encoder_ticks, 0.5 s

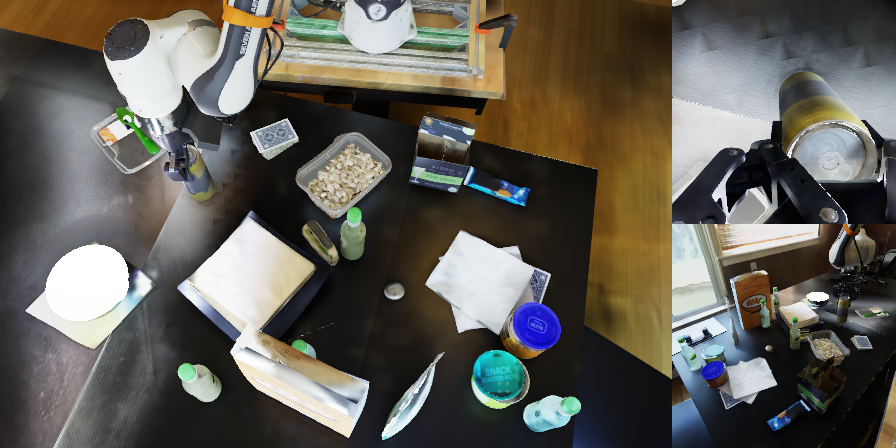R joints -14 26 -23 -125 15 146 38, 430 -343 117, -4 0 -100, 100 8 -4, 57. Camera 970 6 1001, -44 -5 -89, -10 99 0
1886,2342,1783,625,2219,3714,2479,57

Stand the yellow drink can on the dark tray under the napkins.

1861,2347,1805,630,2247,3732,2439,88
